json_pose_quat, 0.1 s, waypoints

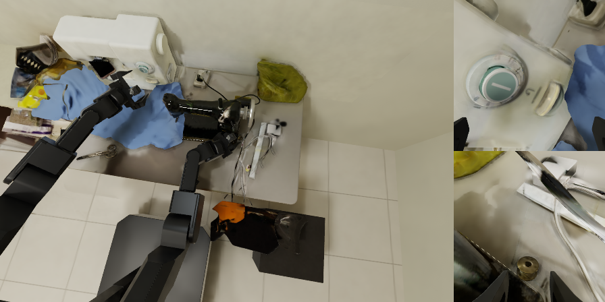R 625 -376 26, 58 -67 -47, -79 -60 -13, 33. L 752 50 169, 87 -28 -40, -49 -48 -72, 100. Camera 328 -378 891, 27 4 -96, 15 -99 0
{"right": {"position": [0.625, -0.376, 0.026], "rotation": [0.178, 0.752, -0.411, 0.483], "gripper": 0.033}, "left": {"position": [0.752, 0.050, 0.169], "rotation": [0.161, -0.686, 0.481, -0.521], "gripper": 0.100}}

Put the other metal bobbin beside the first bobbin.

{"right": {"position": [0.634, -0.384, 0.018], "rotation": [0.179, 0.752, -0.410, 0.484]}, "left": {"rotation": [0.161, -0.687, 0.482, -0.520]}}
